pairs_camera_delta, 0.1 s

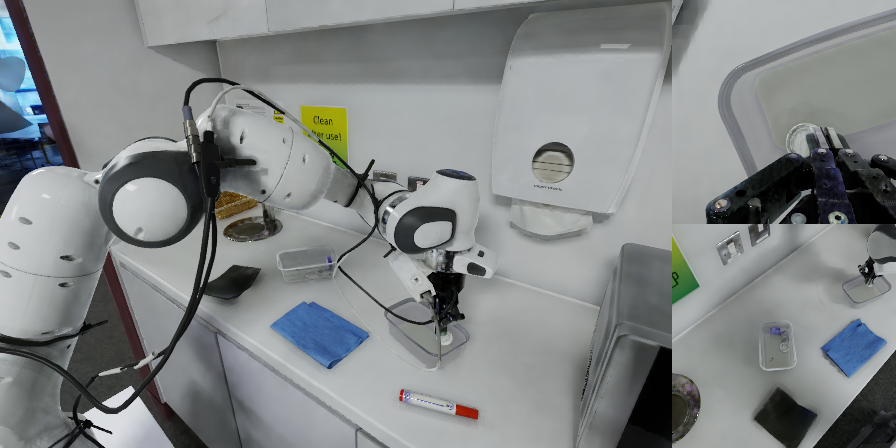R 220 223 757, 5 91 41, -22 -39 89, 5. Camera 574, -4 -91 -42

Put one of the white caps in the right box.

position x=-4 y=+10 z=+4 rotation rx=+0.3 ry=-0.1 rz=+0.2 grip=-4
